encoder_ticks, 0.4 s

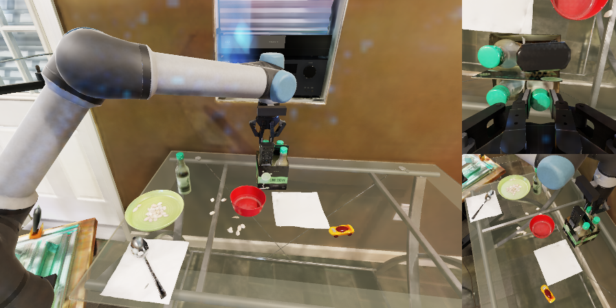R joints -172 -46 57 259 -90 122, 753 237 166, 0 0 -100, -91 40 0, 24. Camera 342 -405 549, 33 80 -50, 92 -39 -1
87,1519,2700,4995,1024,3431,24

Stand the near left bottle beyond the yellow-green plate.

89,1512,2658,5046,1020,3433,0
